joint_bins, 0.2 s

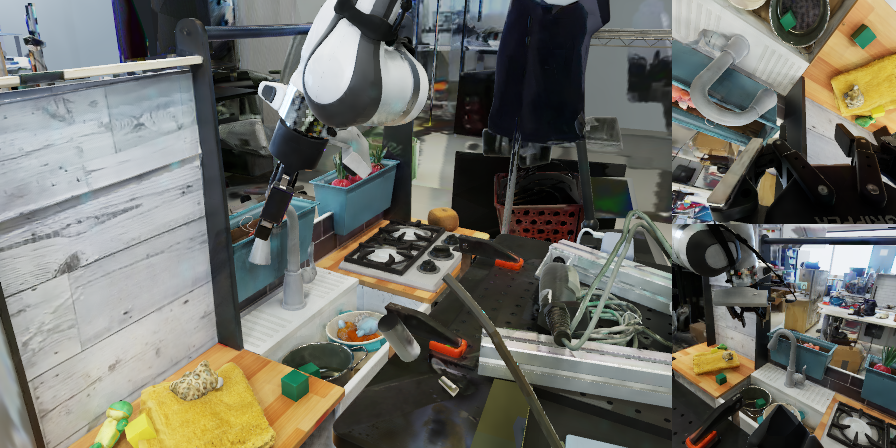R joints -8 31 15 -132 8 185 -39, 604 86 336, 37 16 -92, -55 83 -8, 63. Camera 80 676 646, 52 -77 -37, -83 -56 0

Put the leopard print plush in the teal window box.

156 133 109 130 124 135 124 178
